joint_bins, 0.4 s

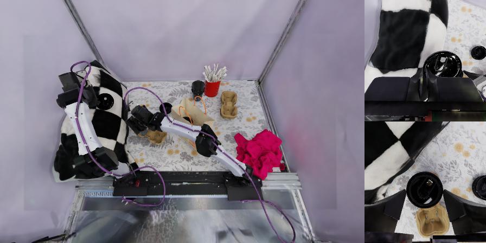R joints 64 145 137 -31 10 8, 303 275 124, 49 62 -62, 79 -62 0, 84. L joints 27 82 97 -61 6 6, 316 457 313, 67 23 -71, 32 -95 0, 7. Camera -184 4 957, 51 2 -86, 1 -100 -2

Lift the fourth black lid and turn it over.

128 128 128 128 129 128 255 128 128 128 128 128 128 0
